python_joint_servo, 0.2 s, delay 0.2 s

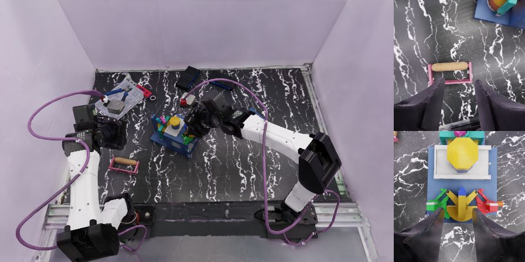R joints 47 95 74 -18 -13 -10, 291 57 178, 35 71 -61, 90 -44 0, 36. L joints 13 55 59 -58 17 21, 228 315 205, 62 -17 -77, -26 -97 0, 36. Camera -178 29 962, 50 1 -87, -1 -100 -1
right.servo_j([0.819, 1.663, 1.297, -0.308, -0.231, -0.169])
right.gripper.move(0.036)
left.servo_j([0.221, 0.958, 1.031, -1.005, 0.300, 0.375])
left.gripper.move(0.036)

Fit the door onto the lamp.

right.servo_j([0.808, 1.641, 1.344, -0.368, -0.240, -0.176])
